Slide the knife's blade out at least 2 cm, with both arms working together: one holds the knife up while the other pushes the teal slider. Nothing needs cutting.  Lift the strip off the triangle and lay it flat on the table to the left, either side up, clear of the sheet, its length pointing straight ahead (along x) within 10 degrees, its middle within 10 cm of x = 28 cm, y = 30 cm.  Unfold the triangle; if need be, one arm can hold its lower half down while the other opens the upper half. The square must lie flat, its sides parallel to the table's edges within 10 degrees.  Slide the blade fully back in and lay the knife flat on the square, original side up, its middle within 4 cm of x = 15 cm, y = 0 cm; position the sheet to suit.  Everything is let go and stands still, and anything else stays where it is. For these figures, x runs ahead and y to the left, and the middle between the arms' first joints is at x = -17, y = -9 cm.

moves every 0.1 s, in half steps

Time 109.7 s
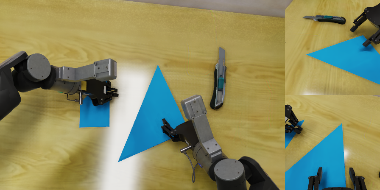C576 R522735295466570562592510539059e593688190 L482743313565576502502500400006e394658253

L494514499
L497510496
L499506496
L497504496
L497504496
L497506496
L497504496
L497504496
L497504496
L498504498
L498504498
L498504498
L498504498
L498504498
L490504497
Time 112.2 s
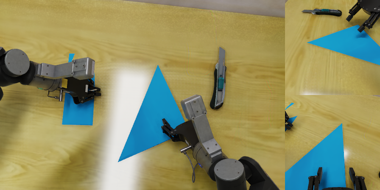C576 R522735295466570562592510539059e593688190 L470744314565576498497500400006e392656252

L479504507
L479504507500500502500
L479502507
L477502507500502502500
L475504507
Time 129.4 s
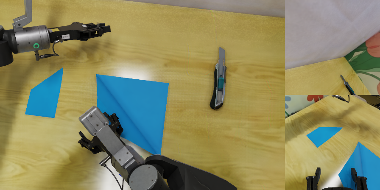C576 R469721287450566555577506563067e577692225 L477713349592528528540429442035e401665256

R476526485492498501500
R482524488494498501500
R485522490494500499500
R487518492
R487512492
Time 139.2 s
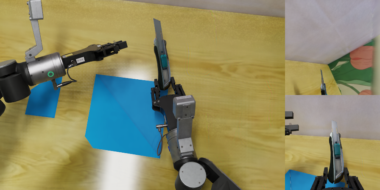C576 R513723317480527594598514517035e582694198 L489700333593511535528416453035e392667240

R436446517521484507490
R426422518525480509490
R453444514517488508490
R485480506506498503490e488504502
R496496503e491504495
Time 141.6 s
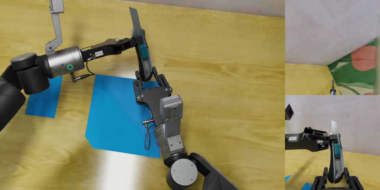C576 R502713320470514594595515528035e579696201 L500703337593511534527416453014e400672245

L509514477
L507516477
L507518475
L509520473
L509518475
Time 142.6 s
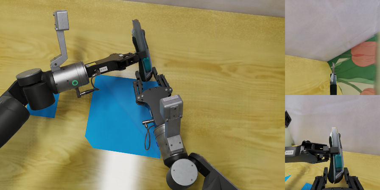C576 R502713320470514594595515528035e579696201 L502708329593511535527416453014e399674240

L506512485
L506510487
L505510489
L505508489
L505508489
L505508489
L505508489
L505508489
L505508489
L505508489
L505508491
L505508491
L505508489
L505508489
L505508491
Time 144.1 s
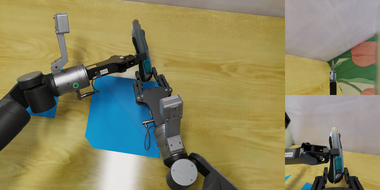C576 R502713320470514594595515528035e579696201 L502708328593510535527416453014e398674239

L505508491498502500516
L505508491498502500516
L478502483498502500521
L447490483500500498512
L424490486500498500507
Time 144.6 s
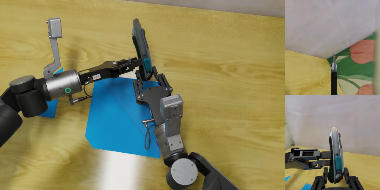C576 R502712320470513594595515528035e579695201 L496708324594511533526416453038e395672237

L453494494
R497520476491494493490 L456488516
R494538454482490486490 L445478529
R493548444480488485490 L429478542
R492546442480488486490 L433478545
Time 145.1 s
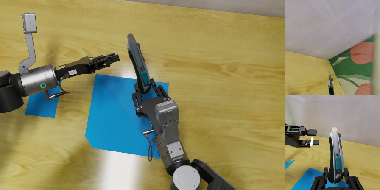C576 R501719312466527590594511533035e583694198 L483706327594511533527415454039e391667236

R494546442480488485490 L436476549
R494544442482488484490 L436474551e504498514
R497526464489494491490 L458484536e505502507
R497528462487492490490 L484488518
R495538446482488486490 L501494504
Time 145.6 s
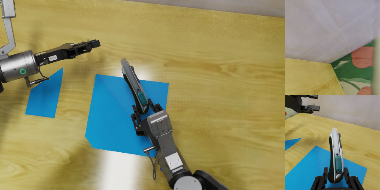C576 R499728300462543582592505540035e587692196 L473703334593511534527416454039e391666238

R495540444482488486490 L501496504
R495536446482490486490 L499496504
R496530452484490486490e500498486 L499496504
R494526456487490490490 L501496504
R498522466487494492490 L500496502
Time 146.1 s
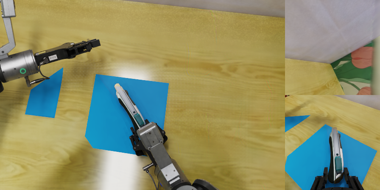C576 R498736289461558571588501547035e588691193 L473703335593511534527416453039e391666238

R499516476491496495490
R498514484496498497490
R498518486496498497490
R500520488496498497490
R500518488496498497490
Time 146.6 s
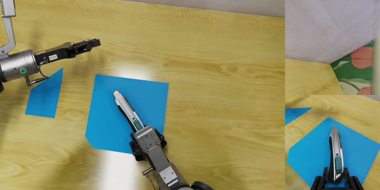C576 R498739286461562568587500549035e588691193 L473702335593511534527416453039e391666238

R498518488496498497490
R498518488
R498518488496498497490
R499512490
R499506496498498500522
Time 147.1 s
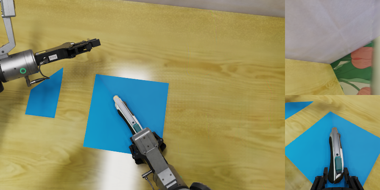C576 R497741284461564566587500550036e588691193 L473702335593511534527416453039e391666238

R500504498500498500522
R504506499500500498519
R504506497500500498505
R504506497
R502504498
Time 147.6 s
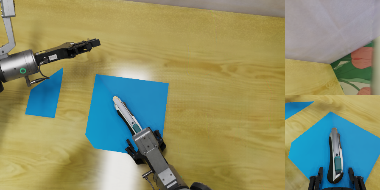C576 R497742284461564566586500550056e588691193 L473702335593511534527416453039e391666238

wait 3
R509464505500504500500
R516426512498508500500
R538410525502518502500
R557420533502528502500
R567432532500532502500
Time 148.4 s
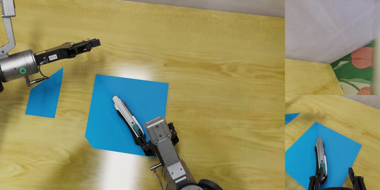C576 R508726288473565571593499537056e587691190 L473702335593511534527416453039e391666238

R567432534503534504500
R539458519500520502500
R509484505500506502500
R500496500
hold
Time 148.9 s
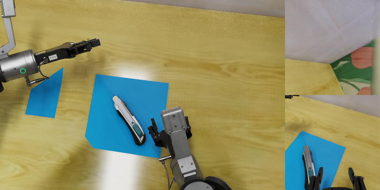C576 R514720292481564574597500526056e583692187 L473702335593511534527416453039e391666238

hold
hold
hold
hold
hold
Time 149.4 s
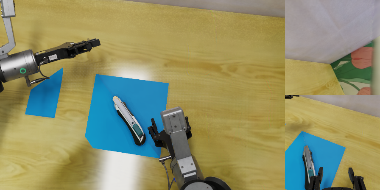C576 R514720292481564574597500526056e583692187 L473702335593511534527416453039e391666238

hold
hold
hold
hold
hold
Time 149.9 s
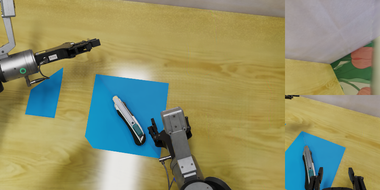C576 R514720292481564574597500525056e583692187 L473702335593511534527416453039e391666238

hold
hold
hold
hold
hold
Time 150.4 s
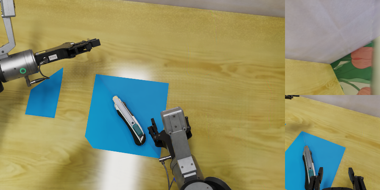C576 R514720292481564574597500525056e583692187 L473702335593511534527416453039e391666238

done
